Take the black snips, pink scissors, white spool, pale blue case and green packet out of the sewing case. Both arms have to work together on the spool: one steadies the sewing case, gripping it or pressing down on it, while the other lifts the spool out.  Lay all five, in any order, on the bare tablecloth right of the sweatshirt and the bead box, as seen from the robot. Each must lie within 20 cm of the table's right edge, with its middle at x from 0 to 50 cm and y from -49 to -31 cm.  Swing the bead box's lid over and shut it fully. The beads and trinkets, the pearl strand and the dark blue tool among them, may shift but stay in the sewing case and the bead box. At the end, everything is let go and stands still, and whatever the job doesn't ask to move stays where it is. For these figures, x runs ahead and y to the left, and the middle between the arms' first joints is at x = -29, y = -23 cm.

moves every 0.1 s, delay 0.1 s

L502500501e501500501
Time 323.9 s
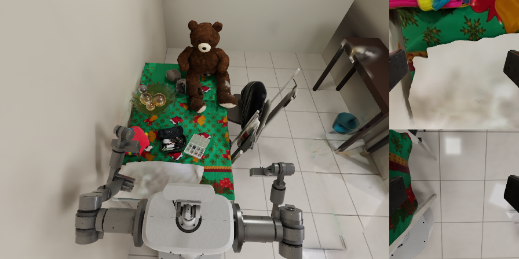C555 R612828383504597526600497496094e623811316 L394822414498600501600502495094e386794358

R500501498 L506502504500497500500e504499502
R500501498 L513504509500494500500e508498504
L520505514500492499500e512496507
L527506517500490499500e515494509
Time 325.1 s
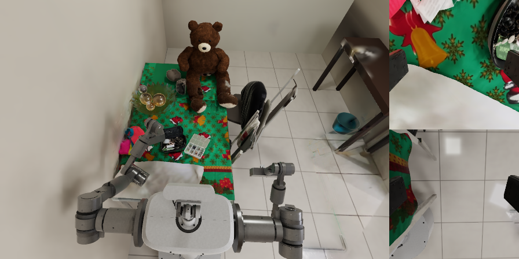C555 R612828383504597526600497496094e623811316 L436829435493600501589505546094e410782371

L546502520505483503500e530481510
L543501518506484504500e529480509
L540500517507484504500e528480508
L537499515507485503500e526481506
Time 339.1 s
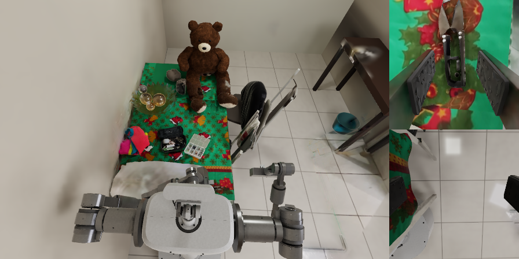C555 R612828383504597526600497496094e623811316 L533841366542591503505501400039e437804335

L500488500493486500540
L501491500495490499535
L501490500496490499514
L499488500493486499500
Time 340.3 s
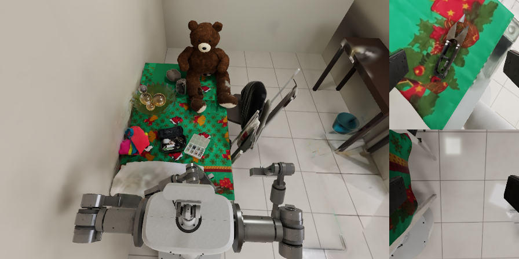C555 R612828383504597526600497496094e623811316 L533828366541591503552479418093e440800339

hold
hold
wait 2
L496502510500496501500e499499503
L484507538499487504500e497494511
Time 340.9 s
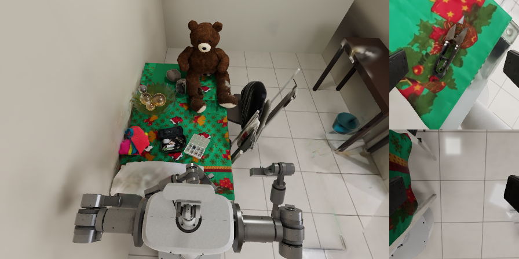C555 R612828383504597526600497496094e623811316 L533828367541591503554478419093e440799341

L466512572499475507500e494489521
L446514599499464510500e492483529
L427511613499456511500e490477534
L411505614499451510500e489472537
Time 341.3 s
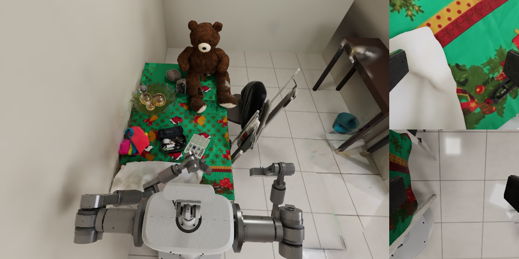C555 R612828383504597526600497496094e623811316 L517833400526595516585485450093e438793350

L400499605498450509500e488469537
L397495589498451507500e489466536
L403491569498454505500e490466532
L415490549498459504500e492468527
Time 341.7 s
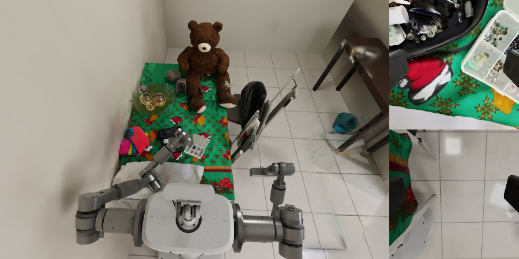C555 R612828383504597526600497496094e623811316 L476834442499598522598497522093e434781364

L433490533498467503500e494471522
L452492520498476501500e495478516
L473494510499486500500e497487509
L490498504500495500500e499496503
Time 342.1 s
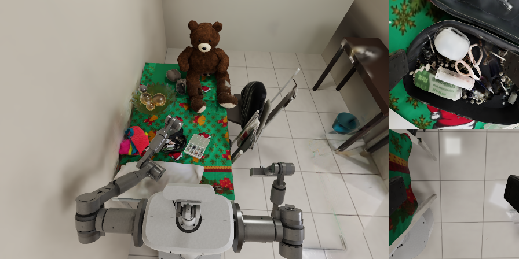C555 R612828383504597526600497496094e623811316 L450830456487598515578501563093e432770373

L498500501
hold
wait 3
L500504500500500500495
L500508500500499500495
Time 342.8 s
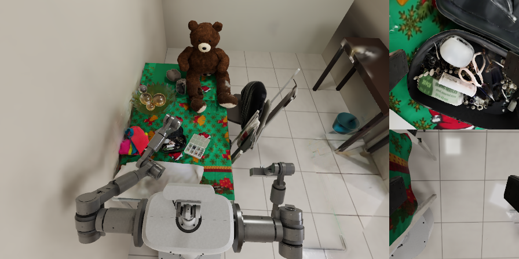C555 R612828383504597526600497496094e623811316 L450830457487598515577501563091e431769374

L500511500500499500494
L501513501500499500494e486502504
L501515501500499500494e483502505
L498515501500500501494
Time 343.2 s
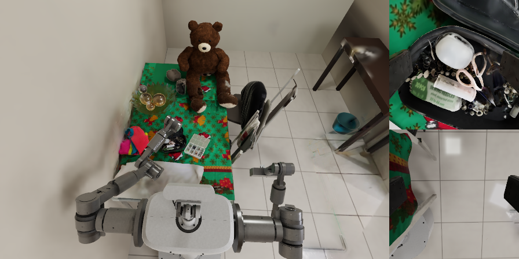C555 R612828383504597526600497496094e623811316 L450836457486598515576501565083e429770374

L499508500500500500494
L500506500500500500494
L500508500500500500494e489499504
L501509500500500500494e487499505
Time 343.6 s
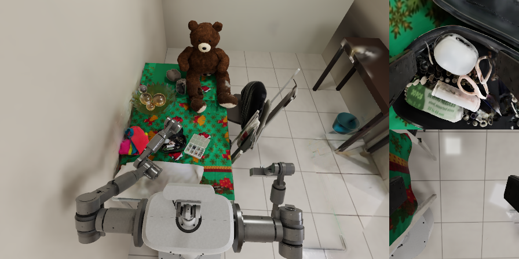C555 R612828383504597526600497496094e623811316 L450839457486598515576501565075e427771375

L498510500500500500494
L500507500500500500494
L500504500500500500494
L500501500500500500494e493498503
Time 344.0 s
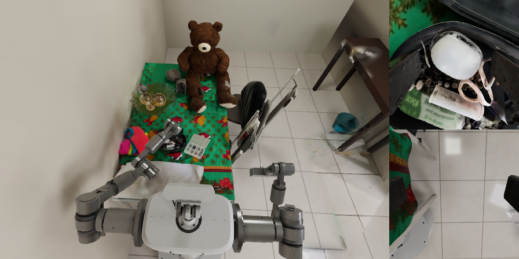C555 R612828383504597526600497496094e623811316 L450842457486598515576501565067e424771376

L500500500500500500494e494497504
L499500500500500500494
L500500500500500500494
L500500500500500500494
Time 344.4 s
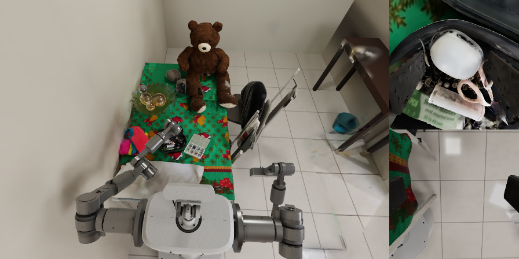C555 R612828383504597526600497496094e623811316 L450843457486598515576501565058e423771376

L500500500500500500494
L500500500500500500494
L500500500500500500494
L500500500500500500494
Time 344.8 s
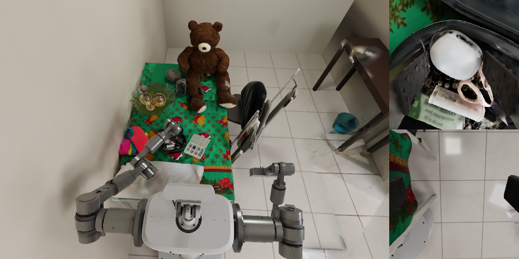C555 R612828383504597526600497496094e623811316 L450843457486598515576501565050e423771376

L500500500500500500494
L500500500500500500495
L501500500500500500495
L500497500500500500507
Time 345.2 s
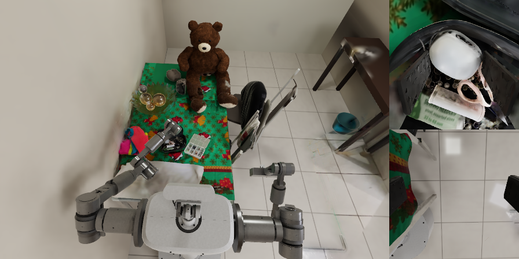C555 R612828383504597526600497496094e623811316 L450843457486598515576501565049e423770376

L500494500
L500490500
L500487500e491493506
L500492500e490493507
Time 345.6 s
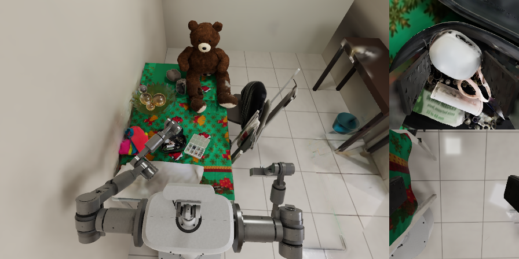C555 R612828383504597526600497496094e623811316 L450840457486598515576501565049e422770377

L498492500
L500488500
L500490500
L500490500499508501500
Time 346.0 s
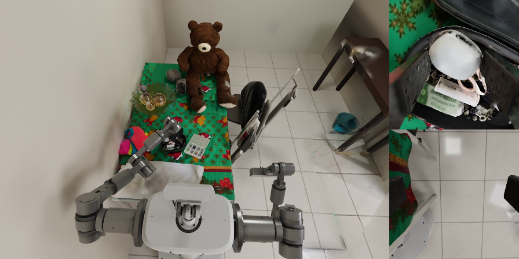C555 R612828383504597526600497496094e623811316 L450836457486598515576501565049e420768379

L500489500498516503500e488489508
L500488501497518503500e486487510
L498488501497518503500
L499487501498518503500
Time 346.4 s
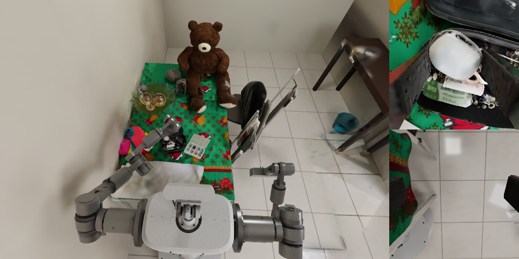C555 R612828383504597526600497496094e623811316 L450830457486598515590506543049e416764382

L500488500497518503500
L500488500497518503500
L500487500498519503500
L499493500499511502500e492492505
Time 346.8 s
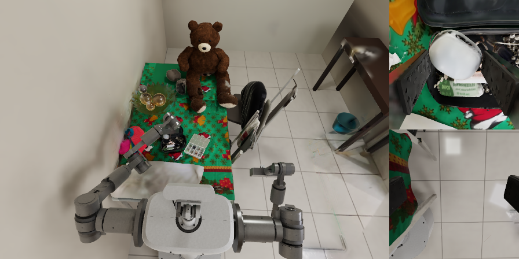C555 R612828383504597526600497496094e623811316 L450826457485598515597511520049e414761384

L499498500e495494504
hold
hold
hold
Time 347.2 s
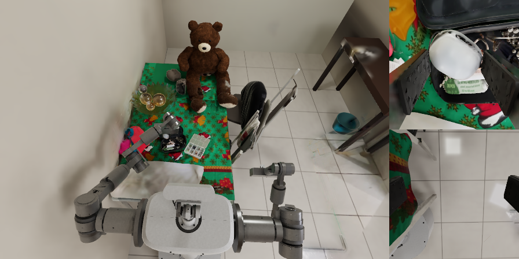C555 R612828383504597526600497496094e623811316 L450825457485598516598513513049e413760384

hold
L507502498500503500500e503501499
L525507492500511499500e508508496
L550514482500522498500e515516491
L573519469500532496500e521524486
L591519456501539494500e525529481
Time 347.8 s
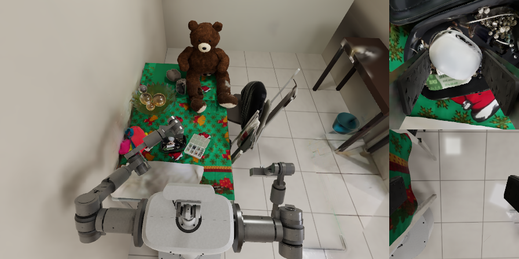C555 R612828383504597526600497496094e623811316 L464828451491598519599511490049e417764382

L603516444502543493500e529531476
L609510432504545491500e531530473
L608501423505545489500e530529471
L599493418505542488500e530526470
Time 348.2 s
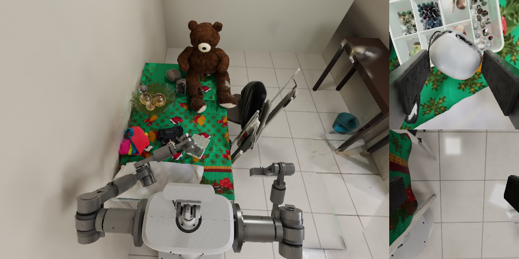C555 R612828383504597526600497496094e623811316 L512833420520596520567502426049e429777370

L587485421506537488500e527522471
L571480430506531489500e523517475
L551481445505523491500e517511481
L530488467503513494500e510507488
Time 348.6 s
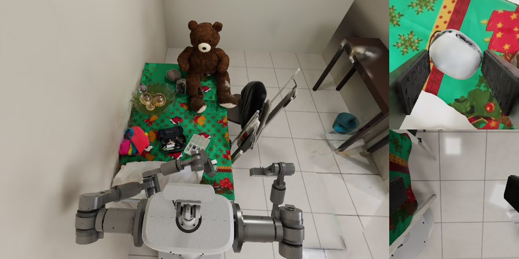C555 R612828383504597526600497496094e623811316 L540827392540590513530501405049e437784361

L511496488501505497500e504503495
L502499498
hold
hold
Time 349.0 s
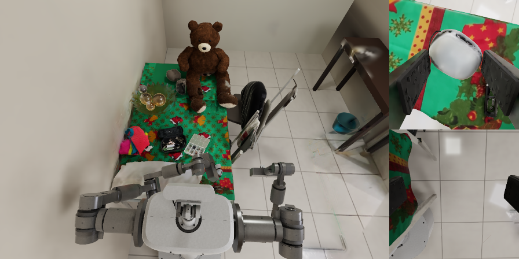C555 R612828383504597526600497496094e623811316 L545825386545588512522501402049e439786358

hold
L500505500
L500510500
L500512500
L500513500e504509488
L500513500e505510486
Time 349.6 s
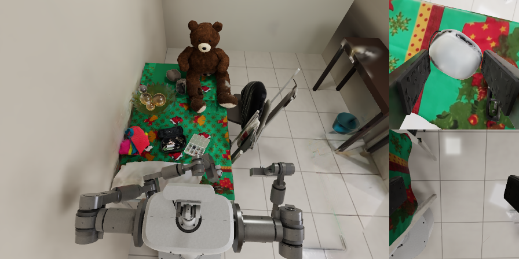C555 R612828383504597526600497496094e623811316 L545829387545588512522502402049e439788356

L500512499
L500512499
L500513499
L500513500
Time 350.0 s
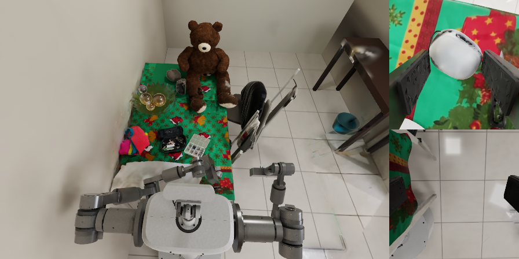C555 R612828383504597526600497496094e623811316 L545834386546588511522501402049e439791352

L500512500e504507489
L500512500e505507488
L500513499
L500512500
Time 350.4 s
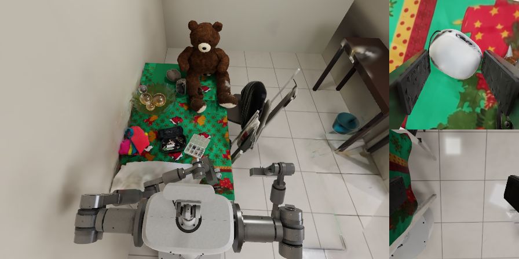C555 R612828383504597526600497496094e623811316 L545839386546588511522501402049e439794349

L500512500
L500510500
L500507500e504503492
L500503500500500500517e505502493
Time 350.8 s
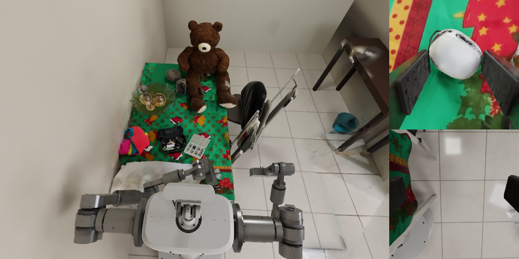C555 R612828383504597526600497496094e623811316 L545843386546588512522501402049e439795348

L501501499500500500517
L500500500500500500506
hold
hold
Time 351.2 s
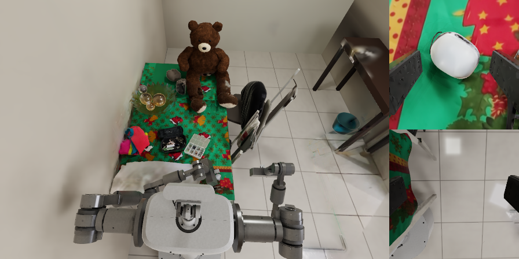C555 R612828383504597526600497496094e623811316 L545844386546588512522501402065e440796346

hold
L500496500
L500493500
L500489500
L500487500
L500491500
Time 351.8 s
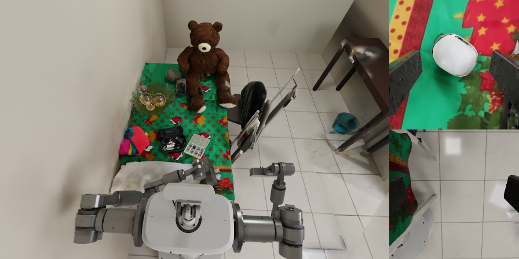C555 R612828383504597526600497496094e623811316 L544841386545588512522502402065e440795347

L500490500496493499528
L500487500493486499528
L501490500495491499510
L501491500495491498500
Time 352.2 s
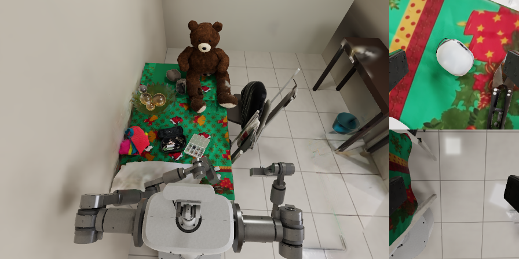C555 R612828383504597526600497496094e623811316 L544836386545589511533495406093e441793349

L500488500493486498500
L500491500495490499500
L500490501495491499500
L500487500493486498500
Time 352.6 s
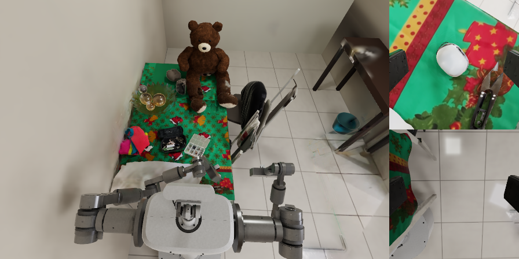C555 R612828383504597526600497496094e623811316 L544832387545589511550485414093e441791352

L500490500495490499500
L500491500495491499500
L500487500493486498500
L500491500495490498500
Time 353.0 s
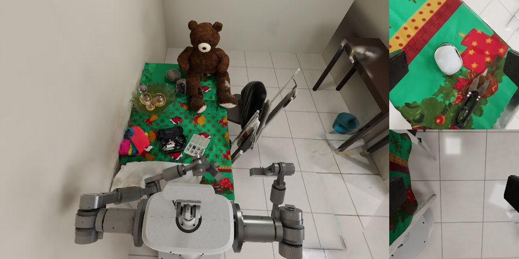C555 R612828383504597526600497496094e623811316 L544827387544589511564477427093e441789354

L500497500
hold
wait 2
L490501515501498501500e497500502
L463504552505492504500e489502504
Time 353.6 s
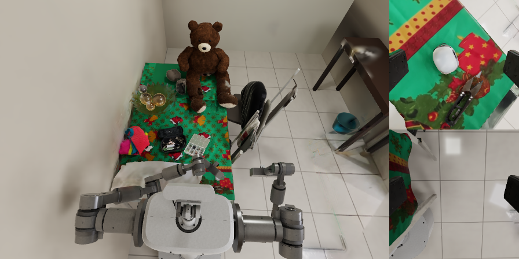C555 R612828383504597526600497496094e623811316 L544826388545589511566476429093e439789355

L427508591508485507500e479504507
L396510607509481510500e473505508
L381510599508481512500e472504508
L388509576505483512500e476503506
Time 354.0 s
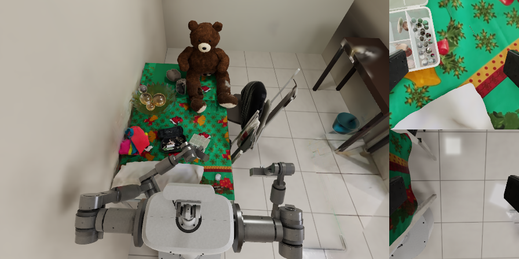C555 R612828383504597526600497496094e623811316 L512829425531590530582491443093e433790357

L424505543502488508500e485501504
L470502515501495503500e494500502
L495500503
hold
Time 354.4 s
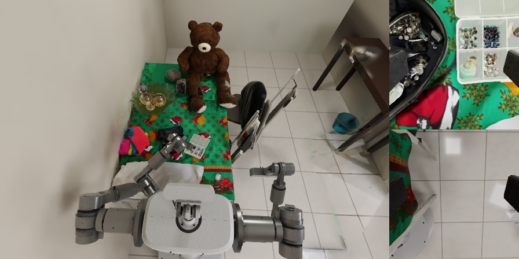C555 R612828383504597526600497496094e623811316 L487831443517592536589501455093e426791359

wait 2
R495499503501499500500e499500501
R482496512505497499500e496500504
R464492523510493498500e492500508
R446487530514490498500e489500512
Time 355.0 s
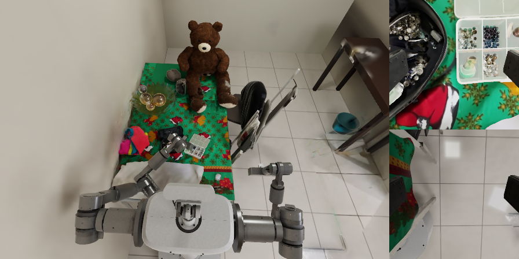C555 R605826388505594533600494500094e621810318 L487831443517592536589501455093e426791359

R430482531517487499500e487499514
R417479527518485501500e485498516
R409477519518483503500e485497516
R408476508518482504500e487497516
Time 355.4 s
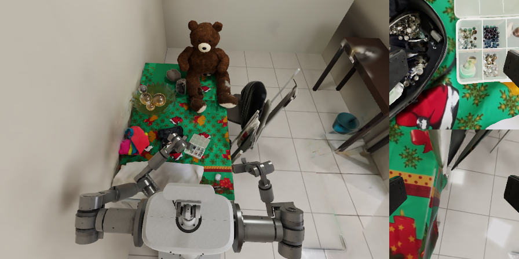C555 R573818401496583556598492519094e616810324 L487831443517592537589501455093e426791359

R413478498516483505500e489496515
R424482490512485505500e490496514
R442487488508488504500e492497511
R466493491505492502500e497497508
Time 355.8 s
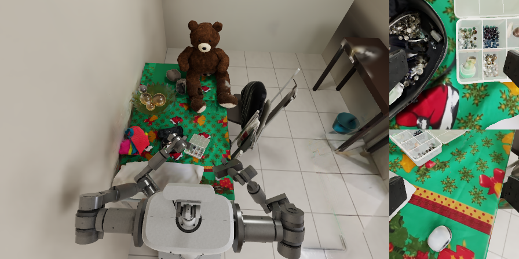C555 R543811400479571567593492537094e611810327 L487831443517592537589501455093e426791359

R487498495502497501500e510492514
R497500498e523486526
Re529482533
Re529482533
